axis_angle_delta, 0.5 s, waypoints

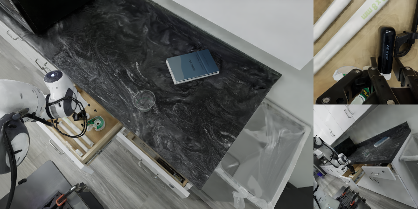R 446 357 -125, -1 -3 -100, 67 75 -3, 31. Camera 397 -214 843, 33 31 -89, 69 -73 0

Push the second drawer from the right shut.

position: 0.3 0.6 -0.2; rotation: -0.26 -0.89 -0.37 1.5; gripper: 4.7
